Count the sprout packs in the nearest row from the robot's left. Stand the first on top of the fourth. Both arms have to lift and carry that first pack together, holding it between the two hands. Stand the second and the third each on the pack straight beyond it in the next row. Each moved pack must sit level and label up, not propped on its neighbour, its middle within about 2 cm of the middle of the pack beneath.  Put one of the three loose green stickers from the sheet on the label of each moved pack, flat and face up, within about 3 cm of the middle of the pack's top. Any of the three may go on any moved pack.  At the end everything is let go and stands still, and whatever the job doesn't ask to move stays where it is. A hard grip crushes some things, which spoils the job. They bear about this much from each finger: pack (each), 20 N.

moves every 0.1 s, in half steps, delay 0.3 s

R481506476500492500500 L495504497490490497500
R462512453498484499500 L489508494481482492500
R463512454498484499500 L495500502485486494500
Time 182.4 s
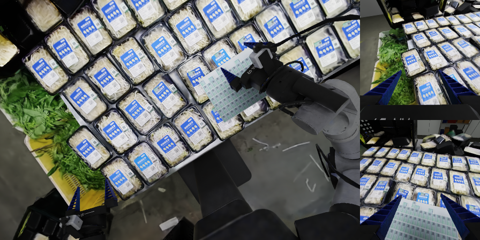C597 R538651285440559555568500573104e623624203 L418652178477558578596500528103e464626069

R463512454498484499495 L493502501484486496495
R458514446498480499495 L491508500481482492495
R463510451500482500500 L492504502485486494500
R463508454500484500500 L493504501486486493500
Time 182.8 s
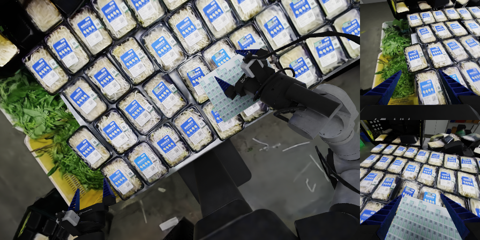C597 R532653278436559549561500579103e622624203 L416654176472568568592499539103e459627073

R458512446498482499500 L488508496483480489500
R463510454498484499500 L489504499486484493500
R463510454501484498495 L489504499484484492494
R456512447501482498495 L488508496481480488494e439466538
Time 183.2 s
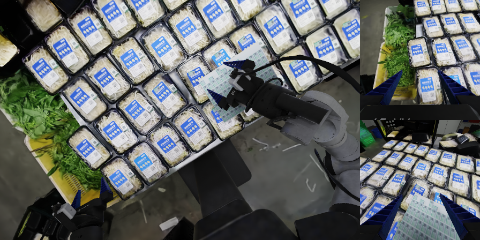C597 R523656266430560539549500587099e622625202 L415657175468579553585499552099e448627082

R462510453498484499500 L489504499487484491500e443458522
R463508454500484500500 L490508493487484491500
R458512446500480500500 L491512491484478487500
R462510453498482499500 L491508495488482489500e461464522
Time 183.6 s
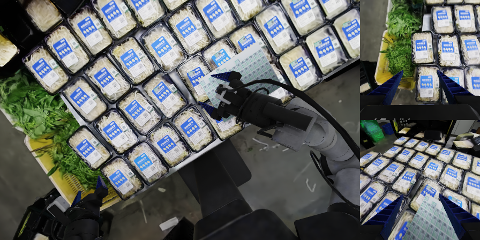C597 R515658257427561531539500592095e619627203 L412658174468586540578500562093e438623091

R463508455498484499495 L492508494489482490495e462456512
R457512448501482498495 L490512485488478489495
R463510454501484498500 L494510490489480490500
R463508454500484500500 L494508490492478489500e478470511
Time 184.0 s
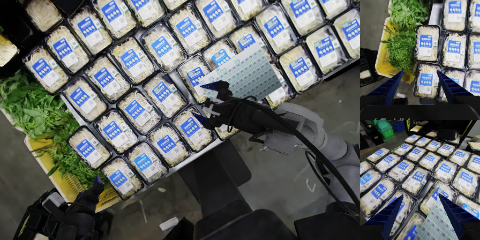C597 R508660247424562521527500596093e616628205 L411660172471592528568500573091e431618095

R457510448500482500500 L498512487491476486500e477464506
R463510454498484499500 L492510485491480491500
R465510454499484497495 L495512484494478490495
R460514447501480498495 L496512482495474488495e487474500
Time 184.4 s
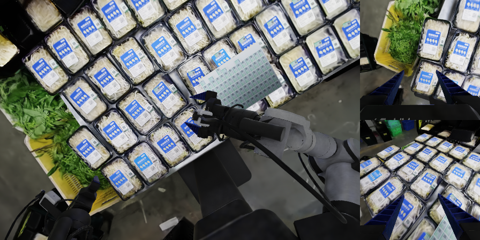C597 R500662237423562512515500599090e612630207 L410662170476596517556499583089e427613098

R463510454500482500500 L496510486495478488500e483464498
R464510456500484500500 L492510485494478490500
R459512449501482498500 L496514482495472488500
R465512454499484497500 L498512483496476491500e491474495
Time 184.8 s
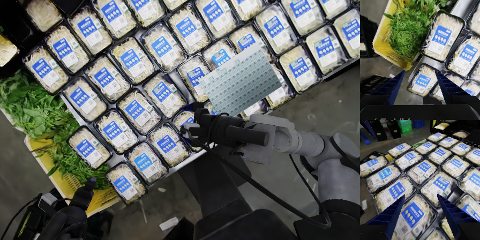C597 R492665227422563502503500600086e606633208 L410665166481598509542499591084e425609099

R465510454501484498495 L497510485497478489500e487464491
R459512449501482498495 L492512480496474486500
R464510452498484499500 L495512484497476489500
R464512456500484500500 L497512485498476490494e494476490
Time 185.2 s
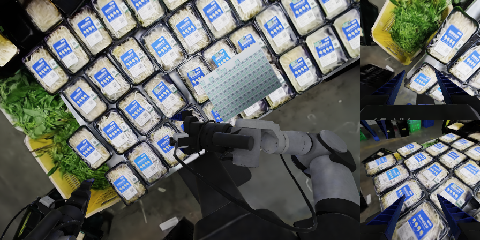C597 R485667218423564494492500600084e599635210 L409667163488599504526499597084e423605098

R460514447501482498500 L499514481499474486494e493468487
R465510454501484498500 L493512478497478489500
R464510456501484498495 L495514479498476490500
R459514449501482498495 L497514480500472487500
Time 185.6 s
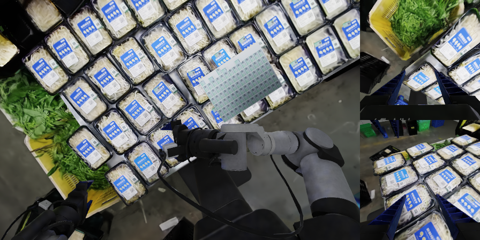C597 R477669208425564484479500598081e591637211 L409669160497600501509499600079e422602097

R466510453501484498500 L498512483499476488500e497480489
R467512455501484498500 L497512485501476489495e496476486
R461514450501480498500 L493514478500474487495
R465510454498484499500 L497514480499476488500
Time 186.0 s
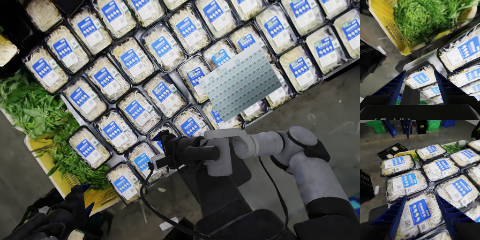C597 R470671199428565477469500595077e582638212 L409672157504600501494499600079e422601095

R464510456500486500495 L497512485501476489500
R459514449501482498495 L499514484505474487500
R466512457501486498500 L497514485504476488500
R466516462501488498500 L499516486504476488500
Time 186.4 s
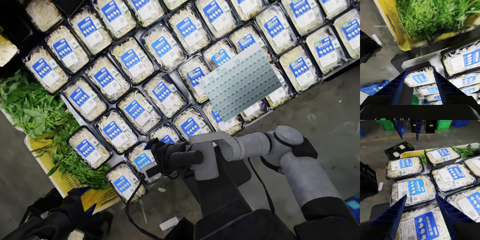C597 R462674189432566468457500590075e572638211 L408674153513599504476500597074e423599092

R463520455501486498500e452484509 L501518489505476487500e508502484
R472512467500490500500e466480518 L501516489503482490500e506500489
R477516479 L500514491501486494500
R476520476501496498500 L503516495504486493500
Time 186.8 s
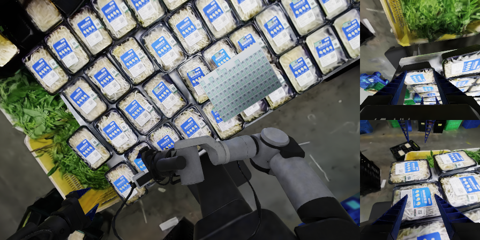C597 R456676181436566462449500586072e564637210 L408677151520598509462499592074e424600089

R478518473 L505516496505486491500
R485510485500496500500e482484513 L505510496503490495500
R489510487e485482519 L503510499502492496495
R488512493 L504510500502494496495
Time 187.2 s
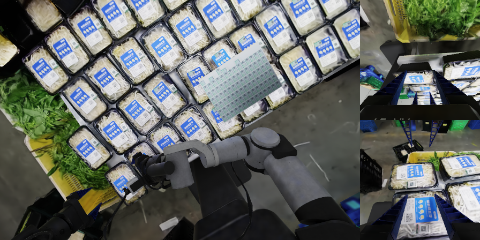C597 R450680174438567459445500584072e557635211 L409680150525596515451499587074e426601087

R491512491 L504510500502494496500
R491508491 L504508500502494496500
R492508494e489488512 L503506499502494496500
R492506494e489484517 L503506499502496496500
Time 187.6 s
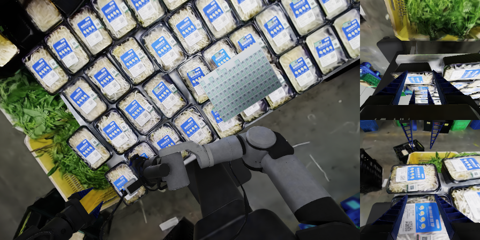C597 R448682172438567458444500583072e554633213 L409682150526595517448499585070e427603087

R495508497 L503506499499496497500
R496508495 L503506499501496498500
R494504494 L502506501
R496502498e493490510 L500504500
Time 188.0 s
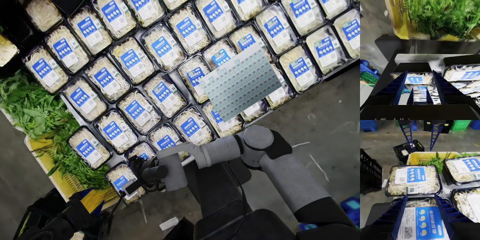C597 R446683171438567459444500583072e552631213 L410683150528594518446499584070e427604086

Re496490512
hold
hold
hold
